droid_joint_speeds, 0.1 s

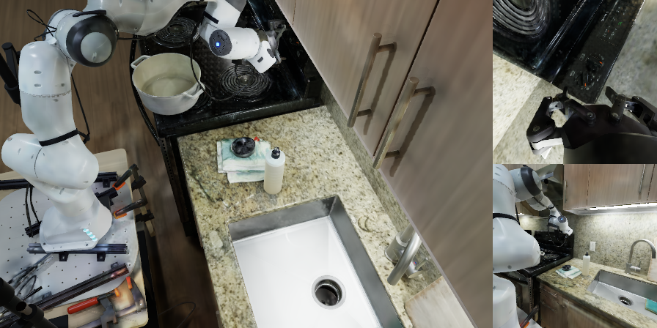R joints -125 -28 145 -96 106 167 -23, 758 305 309, 75 44 -49, 26 49 83, 88. Camera 312 -738 1149, 17 57 -80, 96 -28 0

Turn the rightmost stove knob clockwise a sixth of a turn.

[0.04, 0.08, -0.02, -0.08, 0.01, 0.04, -0.04, 0.00]
